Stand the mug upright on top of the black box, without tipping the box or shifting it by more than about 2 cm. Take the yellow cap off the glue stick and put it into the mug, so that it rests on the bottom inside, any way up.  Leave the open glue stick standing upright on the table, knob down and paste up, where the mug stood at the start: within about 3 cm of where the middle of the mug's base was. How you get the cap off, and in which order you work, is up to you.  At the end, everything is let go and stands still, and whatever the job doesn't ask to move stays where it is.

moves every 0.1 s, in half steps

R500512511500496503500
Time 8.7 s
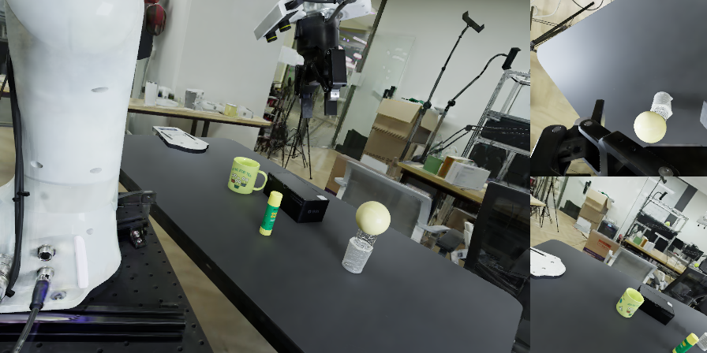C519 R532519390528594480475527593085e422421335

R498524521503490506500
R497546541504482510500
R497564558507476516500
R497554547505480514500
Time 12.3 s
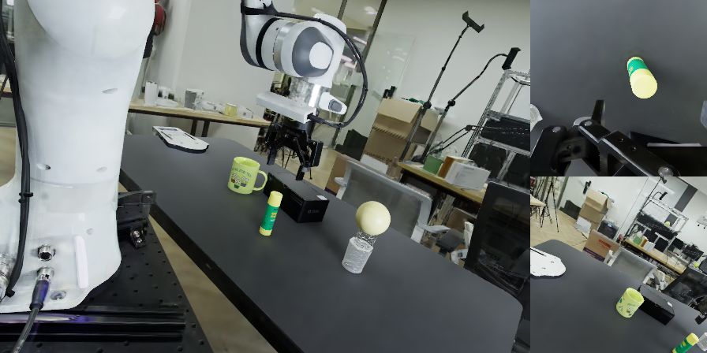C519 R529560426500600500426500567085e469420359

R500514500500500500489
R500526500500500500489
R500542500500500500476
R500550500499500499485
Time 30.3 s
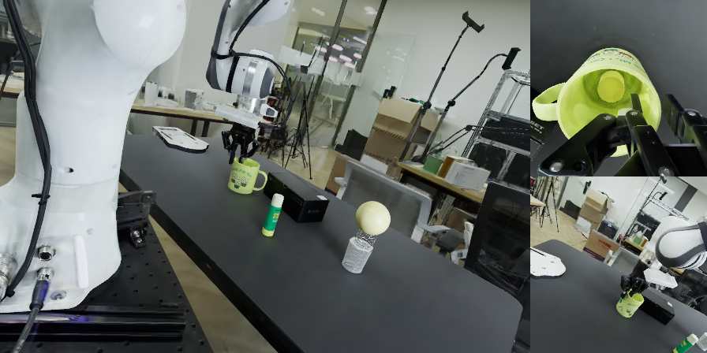C519 R499582493500600499407501536020e483448397

R499500499501500501476
R499500501501500501484
R500500503501500501493
R500500503501500501493
R500500503501500501493
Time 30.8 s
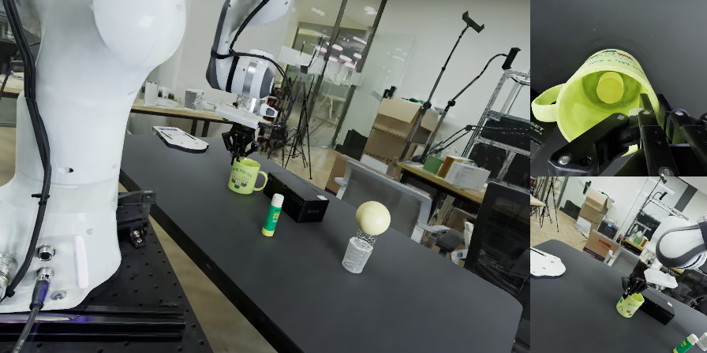C519 R498582493500600499407500536007e483448397

hold
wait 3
R499482499
R497464497
R497438494
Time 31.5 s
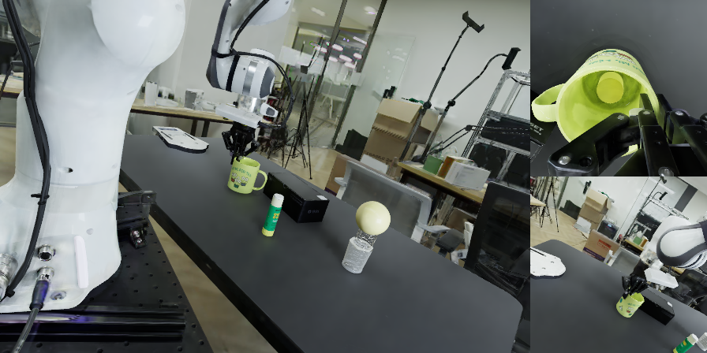C519 R498581493499600500407499537007e483447396

R499416490
R506388486
R512368483
R538382479497502497493
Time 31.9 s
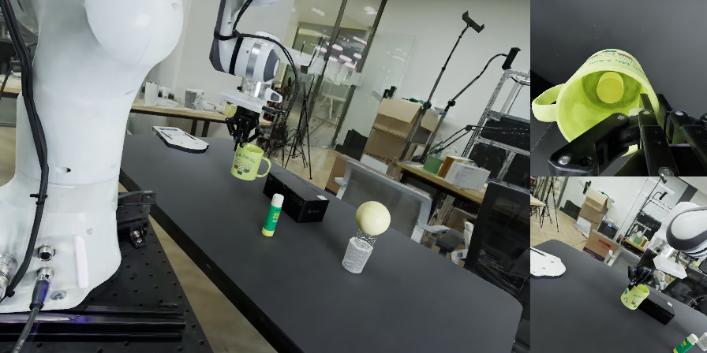C519 R499568493499600502407498537007e481441392

R562406475497508497493
R579432473496512498493
R592462472494514500493
R597478478494514500493
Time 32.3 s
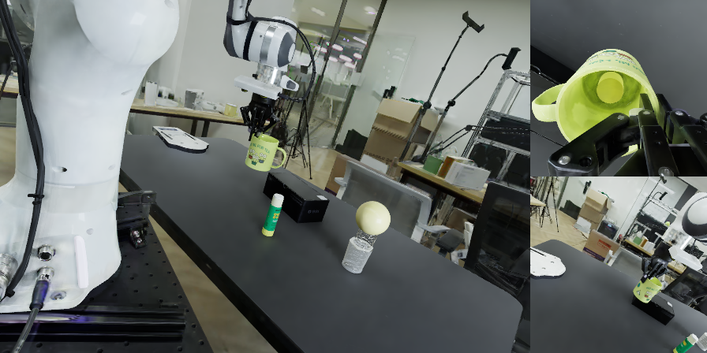C519 R509558489499600501410499543007e481437386

R601486485496514498493
R575488496497510500493
R576492500497510500493
R581494501497510500493
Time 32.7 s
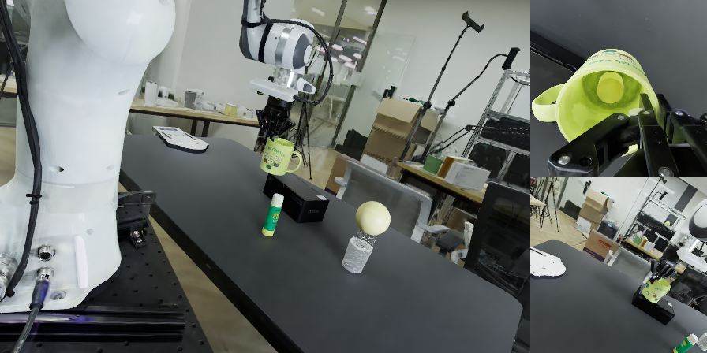C519 R521557486500600501413499549007e484437385

R589496502497512500493
R576496503497510500493
R571498505497508500493
R561498506496506501493
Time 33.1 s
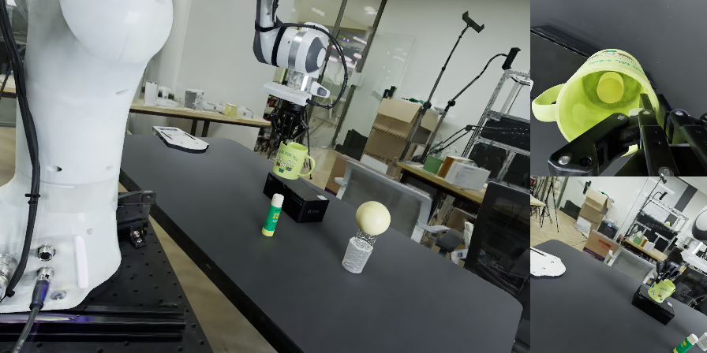C519 R531557484500600501416499554007e487439385

R556496508496506501493
R551496507496506501493
R545496507
R539498507
